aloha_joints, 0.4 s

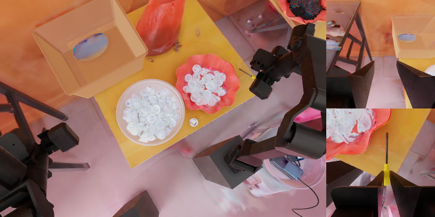R joints -54 94 69 -63 -11 -77, 199 -450 84, 18 8 -98, 39 -92 0, 8. L joints -1 71 74 -43 1 0, 357 221 276, 77 -3 -64, -3 -100 1, 40. Camera 131 -5 796, 22 -13 -97, -54 -84 -1
[-0.018, 1.234, 1.293, -0.758, 0.014, 0.002, 0.47, -0.945, 1.636, 1.204, -1.094, -0.200, -1.345, 0.10]

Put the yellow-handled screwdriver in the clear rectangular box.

[-0.018, 1.234, 1.293, -0.758, 0.014, 0.002, 0.48, -0.947, 1.629, 1.244, -1.142, -0.199, -1.348, 0.00]
